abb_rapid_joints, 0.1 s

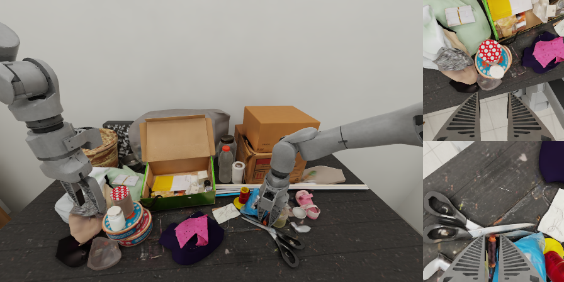R joints 27 -46 -130 -97 1 7 55, 318 -197 23, -5 4 -100, 59 81 1, 28. L joints -93 69 166 -110 -148 75 39, 210 366 252, 1 -1 -100, -25 -97 1, 59. Base. Camera -119 26 649, 87 0 -50, 0 -100 1
T_ROB_R: MoveAbsJ [27.2,-46.1,-129.5,-96.6,1.3,7.1,55.2], vmax, fine, tool0;
T_ROB_R: g_MoveTo 28.1;
T_ROB_L: MoveAbsJ [-92.8,69.4,166.3,-110.3,-147.8,75.4,39.5], vmax, fine, tool0;
T_ROB_L: g_MoveTo 59.1;
Set_base [0.0,0.0,0.0];

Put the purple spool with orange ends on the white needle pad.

T_ROB_R: MoveAbsJ [27.1,-46.1,-129.5,-96.6,1.2,7.1,55.1], vmax, fine, tool0;
T_ROB_R: g_MoveTo 8.6;
T_ROB_L: g_MoveTo 59.9;
Set_base [-0.1,0.2,0.0];
